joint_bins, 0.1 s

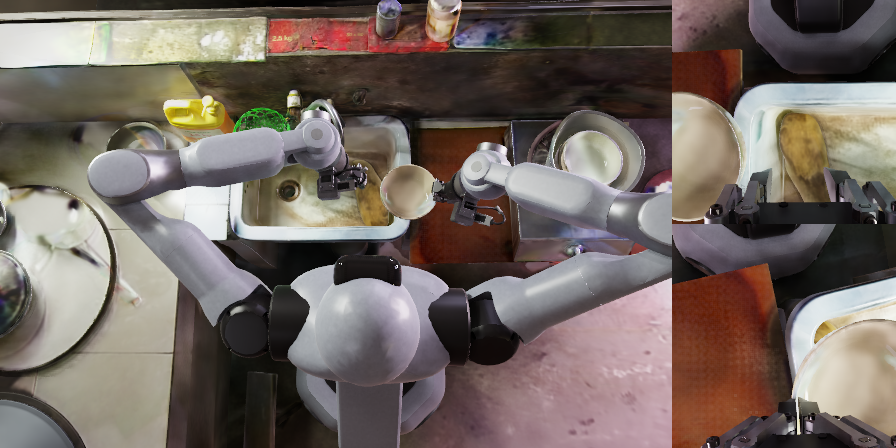R joints -99 -39 55 132 -2 13 -42, 314 -161 177, 9 25 -97, 21 94 26, 3. L joints 130 47 -102 -121 -9 -14 66, 328 39 227, -3 -20 -98, -3 98 -20, 44. Camera -28 -6 1487, 21 7 -98, 1 -100 -6

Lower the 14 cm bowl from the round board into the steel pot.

155 147 111 127 134 135 111 0 123 103 132 118 122 143 135 169
